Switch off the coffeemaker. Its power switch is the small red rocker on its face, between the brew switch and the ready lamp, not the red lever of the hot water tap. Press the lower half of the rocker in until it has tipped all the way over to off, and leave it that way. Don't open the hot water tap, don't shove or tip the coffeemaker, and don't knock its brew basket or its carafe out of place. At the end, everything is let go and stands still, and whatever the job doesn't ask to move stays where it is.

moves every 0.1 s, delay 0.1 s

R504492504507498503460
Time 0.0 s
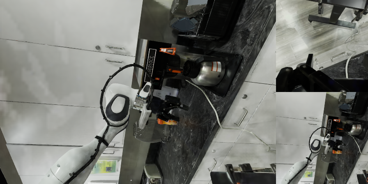C508 R384572304506595470401502486087e374466211

R508485508514495505460
R512477511520493508460
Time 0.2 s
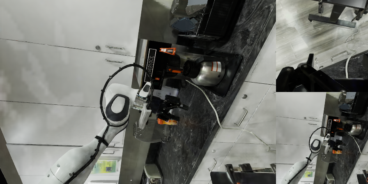C508 R385572305506596472401502485080e374466210

R512473509523493510460
R511471507524493510460
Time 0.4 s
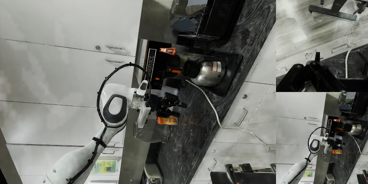C508 R387568309502599484402499481054e375466205

R509472507525492510460
R507474508525492510460
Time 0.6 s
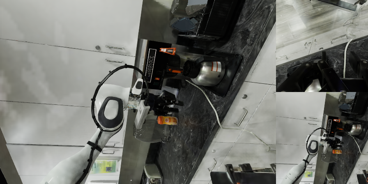C508 R389564311499600493402497478039e375466201

R507475509525491510466
R506475510525491510476
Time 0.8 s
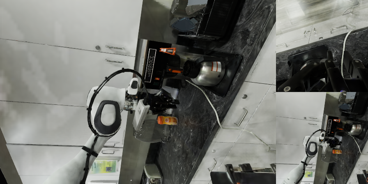C508 R391559314493599507404495473014e376466194

R505475512525491510486
R503475513525491510500
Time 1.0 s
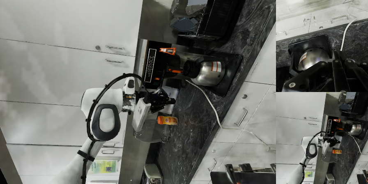C508 R393555317488597519405494468000e377467189

R502475514525491510500
R501474515525491510500
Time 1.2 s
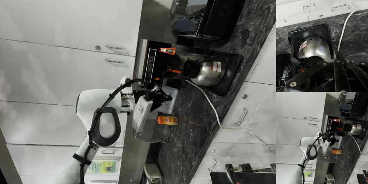C508 R394551320482594529407493464000e379468186

R501474516525491509500
R501474516525491509500
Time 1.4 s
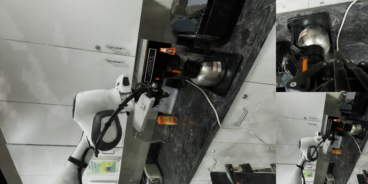C508 R395547323476589539409494459000e381469183

R502474516524491509500
R502473516524491510500
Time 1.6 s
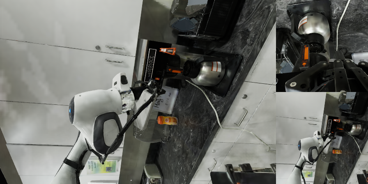C508 R396544325472584546410494456000e384469182

R503472517525491510500
R503472517525491509500
